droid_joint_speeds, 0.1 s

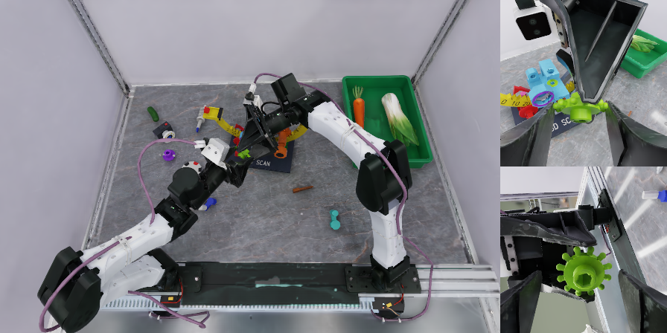R joints 33 119 107 -44 -68 29, 284 71 239, -33 89 -31, 21 -25 -95, 79. L joints -38 57 26 35 0 -3, 279 79 238, 78 -62 5, -63 -78 7, 53. Camera -149 24 948, 48 4 -88, 1 -100 -4

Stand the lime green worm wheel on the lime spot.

[-0.01, -0.01, 0.02, -0.02, 0.01, -0.01, 0.07, 0.00, 0.00, 0.00, 0.00, 0.00, 0.00, 0.54]
